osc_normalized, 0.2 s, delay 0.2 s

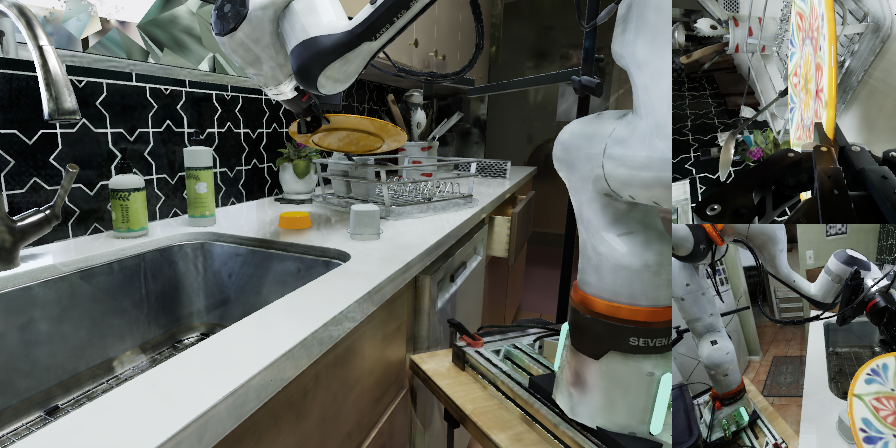R 496 254 481, 71 -59 -39, -33 21 -92, 5. Camera -414 515 459, 93 -30 -20, -30 -95 0

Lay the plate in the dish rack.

[0.166, -0.203, -0.036, 0.003, -0.005, 0.008, 1.00]
